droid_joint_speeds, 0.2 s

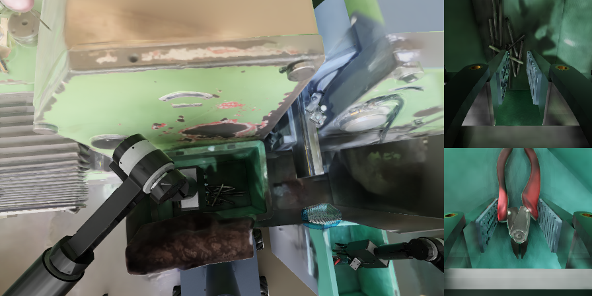R joints -50 0 -97 105 55 -139, 159 -465 28, -27 28 -92, 71 70 0, 41. L joints -6 92 -45 80 -88 43, 473 43 324, 0 -13 -99, 100 0 0, 19. Camera 459 26 1037, 18 -6 -98, -8 -100 5

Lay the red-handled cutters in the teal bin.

[0.01, 0.00, -0.01, -0.01, 0.01, 0.03, 1.00, 0.03, 0.01, 0.01, 0.01, 0.00, 0.00, 0.76]
